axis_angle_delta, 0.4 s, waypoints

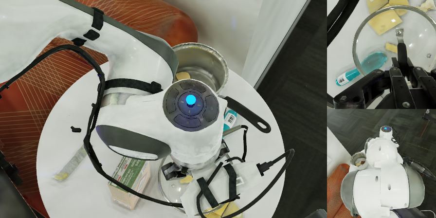R 504 -458 124, 17 4 -98, -94 30 -15, 15. Camera 253 -644 875, 34 39 -86, 75 -66 0

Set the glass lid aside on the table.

position: -0.7 2.3 10.8; rotation: -0.06 0.55 -0.84 5.9; gripper: 0.0
